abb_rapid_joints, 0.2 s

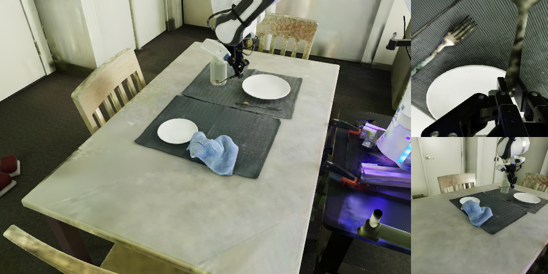R joints 25 40 -41 -107 14 132 104, 584 -180 99, -15 -22 -96, 82 -57 0, 15. Camera 264 914 703, 30 -71 -63, -92 -39 0
MoveAbsJ [24.7,40.4,-40.5,-107.3,13.6,132.4,103.6], vmax, fine, tool0;
g_MoveTo 14.6;

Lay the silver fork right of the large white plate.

MoveAbsJ [19.8,41.5,-44.9,-107.4,19.7,126.1,117.8], vmax, fine, tool0;
g_MoveTo 0.0;
